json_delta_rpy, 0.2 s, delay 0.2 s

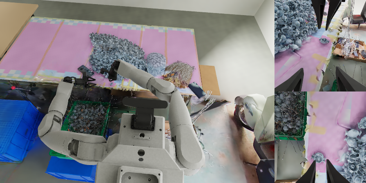R 656 292 69, 0 38 -92, 100 4 2, 17. L 620 420 63, 31 -88 -35, -94 -34 1, 51. Camera -165 14 1214, 54 3 -84, 9 -100 2

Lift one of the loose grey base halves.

{"right": {"position": {"x": 0.1, "y": 0.1, "z": -0.3}, "grip": 0.20}, "left": {"position": {"x": 0.3, "y": -0.1, "z": 0.2}, "grip": 0.57}}
